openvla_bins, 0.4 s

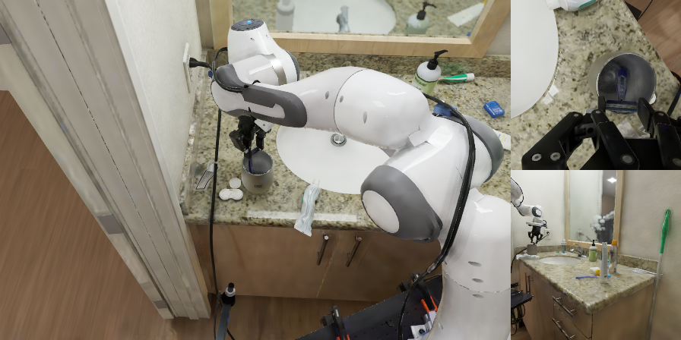R -4 -52 1149, 3 71 70, -68 53 -51, 39. Camera 1073, 0 -54 -84

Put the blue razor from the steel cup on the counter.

131 109 96 135 125 130 0
